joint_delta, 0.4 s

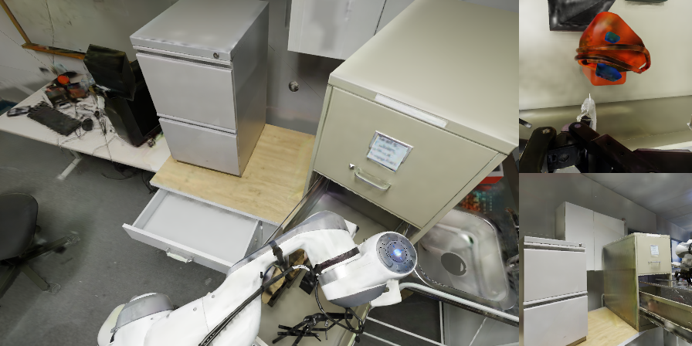R joints -86 15 42 -78 1 102 57, 457 -493 345, 28 -2 -96, 93 -23 28, 82. Camera 96 -345 1110, 58 25 -77, 40 -92 0

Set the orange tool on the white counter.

R542545489536441456533499
